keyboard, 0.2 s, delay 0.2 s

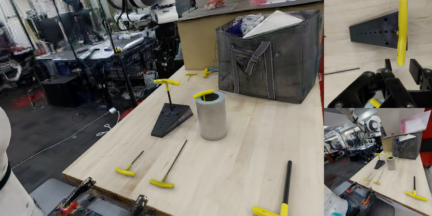R -23 254 799, -8 99 6, 59 0 80, 34. Camera 505, -10 47 88, 98 20 0

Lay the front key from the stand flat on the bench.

> f1 x1
